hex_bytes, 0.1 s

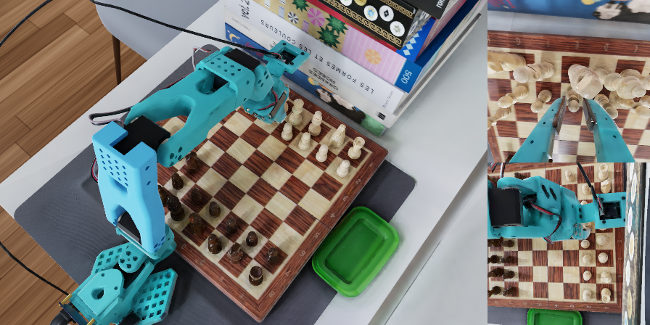R 35 497 324, 20 94 28, 82 0 -58, 15. Camera 548, -1 89 45, 100 1 0

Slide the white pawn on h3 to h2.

8367EC7A68017DF803C45
